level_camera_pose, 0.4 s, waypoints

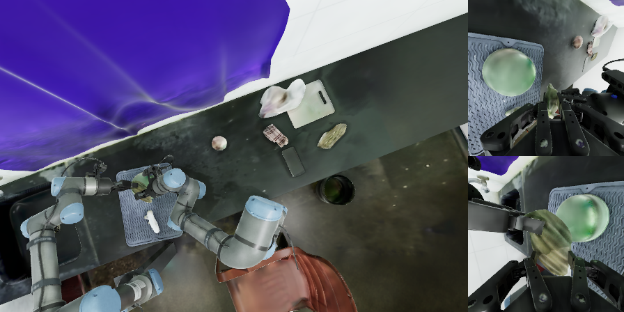R -428 1272 -54, -66 71 -26, 66 71 25, 58. L -466 1253 -8, 73 68 0, 66 -71 25, 20. Camera 1444, 0 99 11, 100 0 0
R393818236434571474566571525058 L384813248573568500566429525020

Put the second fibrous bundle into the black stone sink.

R393818236434571474566571525087 L384814248573568500566429525000
